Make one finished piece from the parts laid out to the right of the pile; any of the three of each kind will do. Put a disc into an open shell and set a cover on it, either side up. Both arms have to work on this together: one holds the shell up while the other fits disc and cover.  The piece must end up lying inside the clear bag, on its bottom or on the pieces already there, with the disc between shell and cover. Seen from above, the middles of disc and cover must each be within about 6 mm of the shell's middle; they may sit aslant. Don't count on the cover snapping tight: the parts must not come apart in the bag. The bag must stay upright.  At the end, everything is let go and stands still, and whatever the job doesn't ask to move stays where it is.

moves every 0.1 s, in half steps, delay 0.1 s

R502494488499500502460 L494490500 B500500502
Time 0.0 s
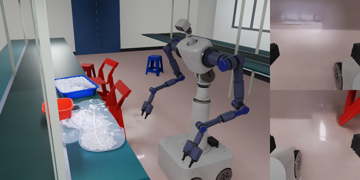C520 R521780819463591483465503593082e622682866 L592778622461591484465501594082e699683659 E500548

R511490476497498503460 L481476495
R518476449493496506467 L464450493499496502500
R522462427492494510484 L449428489499494502500
R524450404488492515493 L434408487499494502500
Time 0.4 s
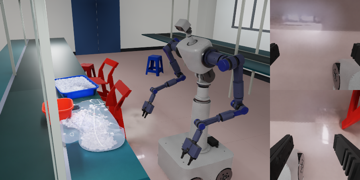C520 R522775811459589479462504592041e625682864 L588771622462591484463501593082e696683659 E500548

R527444390485492518500 L426394486502492501500
R530444385485492518500 L421390487502492501500
R529444387486490518500 L422388485499492502500
R528440384486490518500 L423388489499490502500
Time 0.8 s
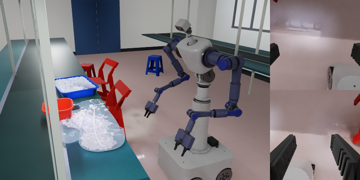C520 R526763787449579467454508589036e633679857 L573749619464591482457501591082e683687658 E500548

R529440387485492518500 L424394496502488501500
R528440384485492518500 L426396508504486500500
R527442386486490518500 L431402516505484498500
R528440384484490519500 L431406529508482495500
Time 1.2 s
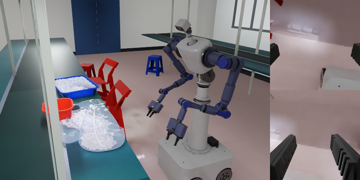C520 R531749762441566455446509584036e639676848 L559728620467592481448499586082e662689657 E500548

R526442388484490519500 L434410537509480493500
R524440387486490518500 L438414549510476491478
R525440385485492518500 L443420559513472490478
R525440385484492519500 L447426572516470487489
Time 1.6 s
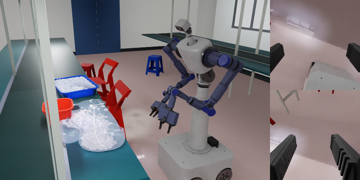C520 R536736737436551443438509578036e641675840 L547710630477596483433498575067e636685662 E500548

R524440387486490520500 L448430579518468486500
R524440387485490518500 L453438583518468488500
R524440387485490518500 L459446583516470487500
R523440386486490518500 L470458572515476489500
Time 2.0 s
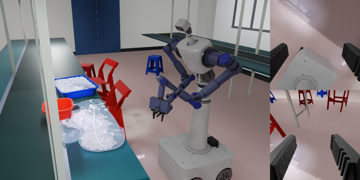C520 R541723712434534433431508572036e639675830 L538697647492599492416498555061e614674671 E500548

R523440386486490518500 L475468559514480491500
R521438384485490518500 L483478538508486495500
R521438384485492518500 L489486524505492498500e483488494
R521442395486492518500 L494494510e492498482
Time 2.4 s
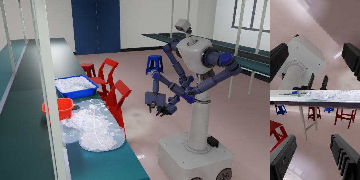C520 R546710687436516425424504565036e632675817 L534692659500600500409500542061e604667677 E500548

R520448403488492515500 L496496500
R513456421491494512500 L497498497
R511466438493496508500 L497498497
R507478460494498504500 L497498497
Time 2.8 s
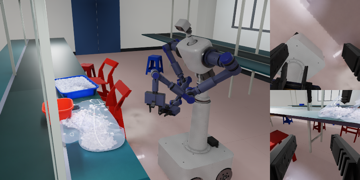C520 R550700668439503421421500561036e625674805 L534691660500600501409500541061e604667676 E500548

R503486475497498503500 Le500504478
R502496488 Le501504481
hold
hold
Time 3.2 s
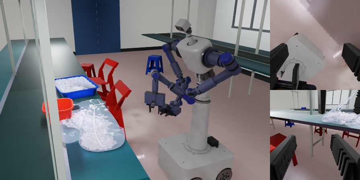C520 R551697663440499420420499560036e622673801 L534691659500600500409500542061e604667673 E500548

hold
hold
B504498497
B509496494
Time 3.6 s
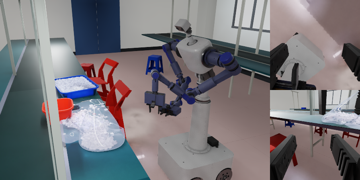C520 R551697663440499420420499560036e622673801 L534691659500600501409500542061e603667674 E500548

B513494492
B516492493
B517491491
B517491490
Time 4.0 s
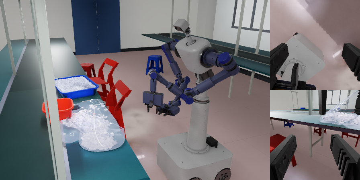C520 R547697664440499420420500560036e619673802 L530691660500600501409500542061e600667674 E500548

B517491490
B517491490
B517492490
B517492490
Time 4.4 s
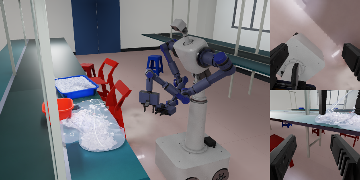C520 R540697666438499421421500562036e615673803 L523691663500600501410500544061e593667675 E500548

B517492490
B516491490
B516491490
B516491490
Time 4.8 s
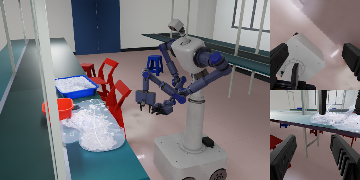C520 R533697669437499423423500563036e611673803 L516691666500600500411500546061e587667677 E500548

B517492490
B517492490
B517492490
B517491490
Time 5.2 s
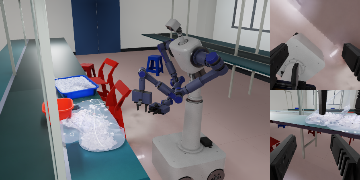C520 R526697672435499424424500565036e607673805 L509691669500600500412500548061e580667678 E500548

B517491490
B517491491
B517492490
B517492490
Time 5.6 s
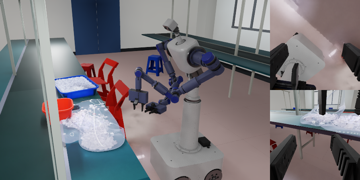C520 R520697674434499425425500566036e603673806 L503691672500600500413500549061e574667680 E500548

B517492490
B517491490
B516491490
B516491490
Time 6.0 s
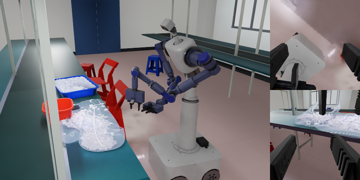C520 R514697677432499426426500568036e599673807 L496691675500600500414500551061e568667682 E500548

B516492490
B517492490
B517492490
B517491490
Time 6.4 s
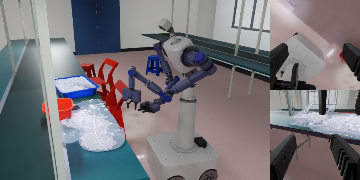C520 R507697680431499428428500569036e595673808 L490691678500600500415500552061e561667684 E500548

B517491490
B517491490
B517492490
B517492490
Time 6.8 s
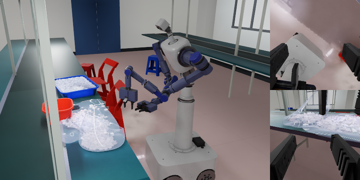C520 R501697683429499429429500571036e591673810 L484691682500600500416500554061e555667686 E500548

B517492490
B517492490
B517491490
B517491490
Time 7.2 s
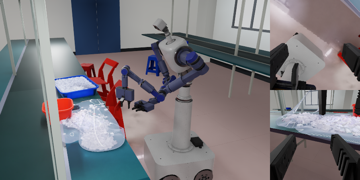C520 R495697686428499430430500572036e588673811 L477691685500600500417500556061e549667688 E500548

B517491490
B517492491
B517492490
B517492490
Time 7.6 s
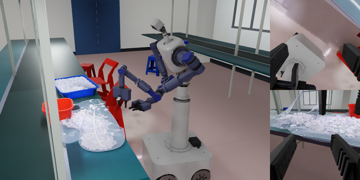C520 R488697689427499432432500573036e584673813 L471691689500600500418500557061e543667690 E500548

B517491490
B517491490
B517491490
B517492490
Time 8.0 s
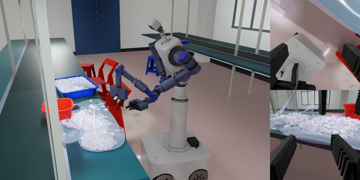C520 R482697693426499433433500574036e580673814 L465691693500600500419500559061e536667692 E500548

B517492490
B517492490
B517492490
B517491490
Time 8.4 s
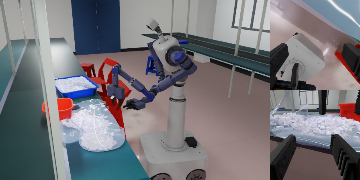C520 R476697696424499435435500576036e576673816 L459691696500600500420500560061e530667695 E500548

B517491490
B517491490
B517492491
B516492490
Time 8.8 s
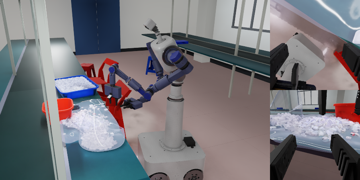C520 R469697700423499436436500577036e572673818 L452691701500600500422500562061e523667698 E500548

B516492490
B516492490
B517492490
B517492490
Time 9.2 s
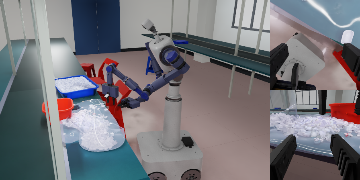C520 R464697704422499438438500578036e569673819 L447691704500600500423500563061e518667700 E500548

B517491490
B517491490
B517491490
B517492490
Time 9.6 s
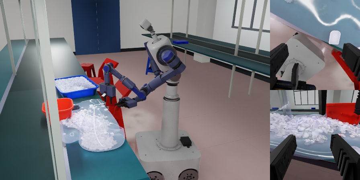C520 R458697707421499439439500579036e565673821 L441691709500600500424500565061e512667703 E500548

B517492490
B517492490
B517492490
B513494493
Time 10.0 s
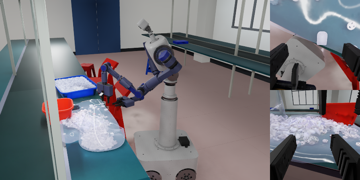C520 R453697711420499441441500580036e561673823 L435691713500600500425500566061e507667706 E500548

B508496496
hold
hold
hold
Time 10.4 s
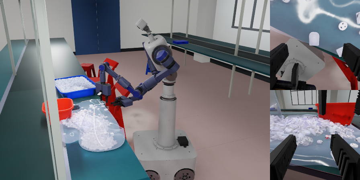C520 R450697713419499441441500581036e559673824 L432691715500600500426500567061e503667707 E500548

hold
L502518502498502500466
L504534502498502500466
L508554501500502500479
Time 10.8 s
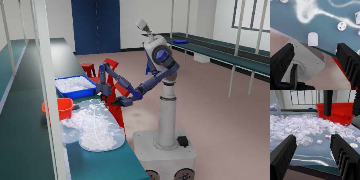C520 R450697713419499441441500581036e559673824 L432693716500600500426500567040e504668707 E500548

L508570501500502500494
L506556500e521520479
L504534500e510514477
L502516498
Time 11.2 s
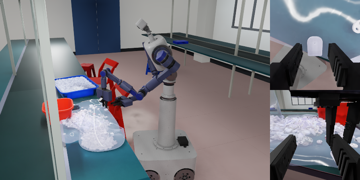C520 R450697713419499441441500581036e559673824 L434704716500600500427500568028e509672705 E500548

L500504500
hold
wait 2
L500512500
L502522498
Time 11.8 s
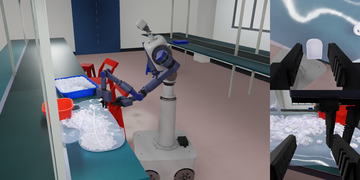C520 R450697713419499441441500581036e559673824 L433706716500600500427500568028e510673704 E500548

L502524498
L502522500
L502518500
L502516500e501506482
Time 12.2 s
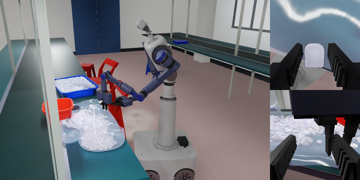C520 R450697713419499441441500581036e559673824 L434710716500600500427500568028e511674703 E500548

L500508500e499504484
L500502498
hold
hold
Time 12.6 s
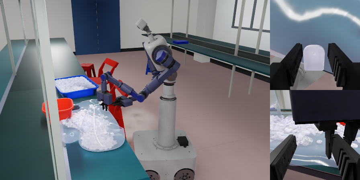C520 R450697713419499441441500581036e559673824 L434712716500600500427500568028e512675701 E500548

L500502500500502500494
L500502498500500500494
L500500500500500500489
L500500500500500500489
L500500500500500500489
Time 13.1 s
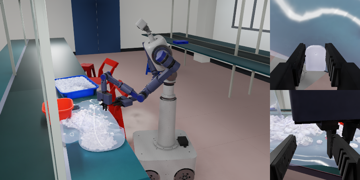C520 R450697713419499441441500581036e559673824 L434712716499600500427500569021e512675701 E500548

L500502500500500500494
L500502500500500500494
L500488500500500500494
L500476500500500500504
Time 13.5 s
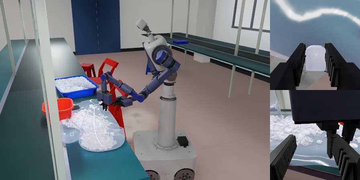C520 R450697713419499441441500581036e559673824 L434712716500600499427500569020e511674701 E500548

L497454492500506500500
L493438484500510500500
R488502499 L488450471500518500500
R474504496 L484468461500524500500
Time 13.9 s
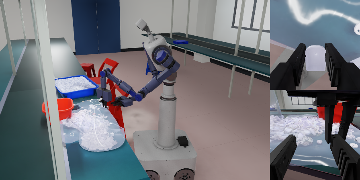C520 R449697713419499441441499581036e558673824 L433703713500600499432501573020e507673700 E500548

R458508495 L486482467500518500500
R446510495 L491490477500512500500
R456508495 L497496488
R474502496 L498498498
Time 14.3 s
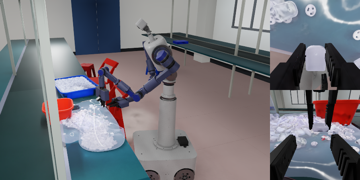C520 R441699713419499441441499581036e551673822 L431699707501600500441501581020e503672695 E500548

R488500497
Re492506507
Re494506508
hold
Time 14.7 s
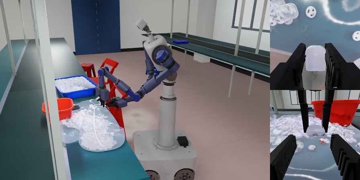C520 R438698712419499442442500581036e547673822 L431699707500600500441501581020e503671695 E500548

hold
hold
R492506497500500500494
R482510495500500500494
R481504491
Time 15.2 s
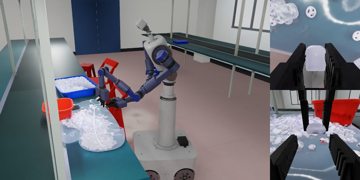C520 R437700711419499441441499581032e546673822 L431699707500600500441501581020e503671695 E500548

R483500489
R490498493
hold
hold
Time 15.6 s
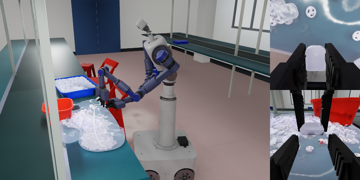C520 R434700710419499442442499581031e542672821 L431699707500600500441501581020e503671695 E500548

hold
R498498498
R498494496
R498496498500500498469
R500498500500500498469
R500500500500500500480
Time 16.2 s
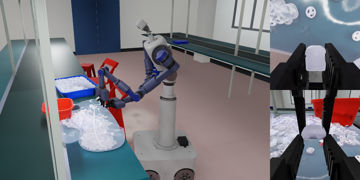C520 R434700710419500441441499581020e542672820 L431699707500600500441500581020e503671695 E500548

R500500500500500500480
R500500500500500500480
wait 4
R500500500500500500514
R500500500500500500510
R500502500500500500505
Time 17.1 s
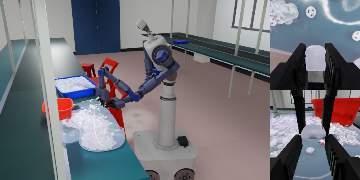C520 R434700710419500441441499581028e542672820 L431699707500600500441501581020e503671695 E500548

hold
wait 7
R500498500
hold
R500500500500498500470
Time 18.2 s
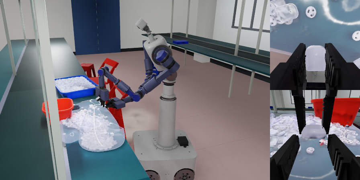C520 R434700710419500441441499581030e542672820 L431699707500600500441501581020e503671695 E500548

R500500500500498500470
R498498500500500500480
R500498500500500500480
R500500500500500500480
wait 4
L500500500500500500514
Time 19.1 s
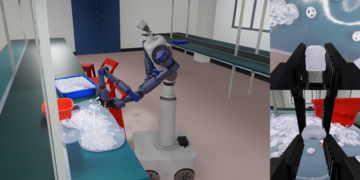C520 R434699709419500441441499581021e542672820 L431699707500600500441501581020e503671695 E500548

L500502500500500500507
hold
hold
hold
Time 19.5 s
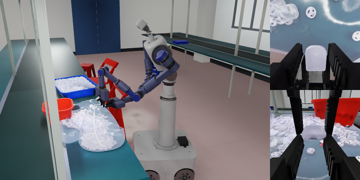C520 R434699709419500441441499581021e542672820 L431699707500600500442501581028e503671695 E500548

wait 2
L502488500
L502476500
L494468508500510500494
L487464517500522500494
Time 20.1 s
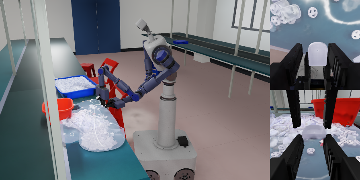C520 R434699709419500441441499581021e542672820 L431696707500600499443501582026e502670695 E500548

L476484531500546500500
L465504544500564500500
L463510548500566500500
L463510546500568500500
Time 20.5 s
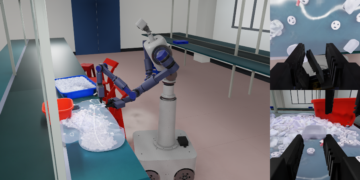C520 R434699709419500441441499581021e542672820 L425693715501600500478500598023e496666694 E500548

L472524534500552500500
L478538525500536500500
L489548513500520500500
L498552504500506500500
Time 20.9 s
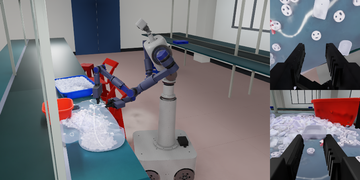C520 R434699709419500441441499581021e542672820 L419699722500600500514500599023e492663693 E500548

L500540500
L502526500
L500512500
L500504500
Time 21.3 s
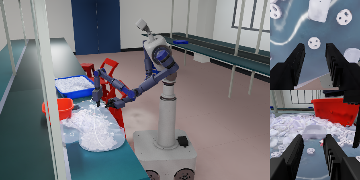C520 R434699709419500441441499581021e542672820 L419706723500600500516500599023e494665693 E500548

hold
hold
L500510498
L500518498
L502522498
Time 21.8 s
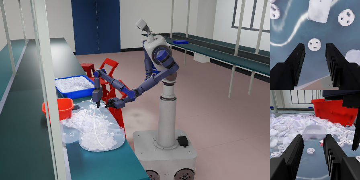C520 R434699709419500441441499581021e542672820 L419707723500600500516500599023e495665692 E500548

L502522498
L500518498
L500514500
L500508500
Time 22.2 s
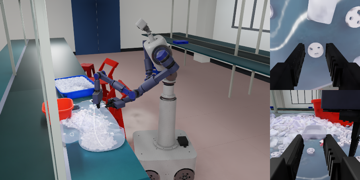C520 R434699709419500441441499581021e542672820 L419711723500600500516500599023e496666692 E500548

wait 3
L500500500
hold
L500500500500500500494
L502500500500500500494
L502500500500500500489
